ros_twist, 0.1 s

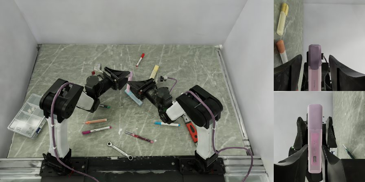R 362 12 128, 77 64 -2, -2 -1 -100, 23. L 412 34 129, 71 -70 -1, 2 0 100, 50. Camera -180 15 950, 52 -3 -85, -2 -100 3

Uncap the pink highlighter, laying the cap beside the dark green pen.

right_twist: {linear: {x: 0.000, y: 0.000, z: 0.000}, angular: {x: 0.00, y: 0.00, z: 0.00}}
right_gripper: {position: 0.000}
left_twist: {linear: {x: -0.005, y: -0.020, z: 0.001}, angular: {x: 0.00, y: 0.00, z: 0.00}}
left_gripper: {position: 0.049}
